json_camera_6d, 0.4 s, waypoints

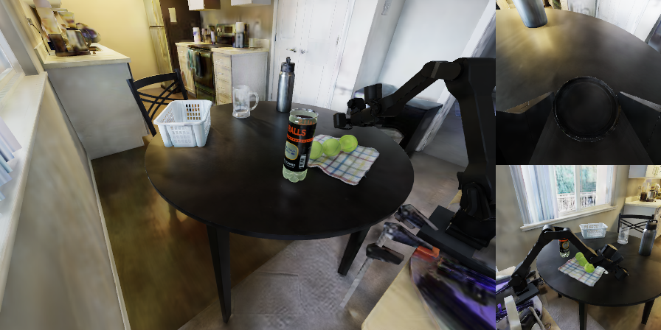R 442 -191 949, -19 2 98, 98 -7 19, 78. Camera 410, 0 -83 -56
{"arm": {"position": [0.442, -0.191, 0.949], "rotation": [-0.077, -0.997, 0.001, 0.978, -0.075, 0.192], "gripper": 0.078}}

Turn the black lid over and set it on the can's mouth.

{"arm": {"position": [0.423, -0.256, 0.871], "rotation": [0.289, -0.957, -0.013, 0.927, 0.276, 0.256], "gripper": 0.072}}
